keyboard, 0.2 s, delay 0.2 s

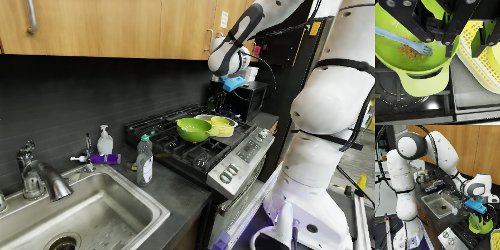R 175 282 878, 12 98 14, 65 -19 74, 31. Camera 687, 4 39 92, 99 -11 0

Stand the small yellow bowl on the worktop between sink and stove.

> d7 f15 w24 i1 e1 l1 x3
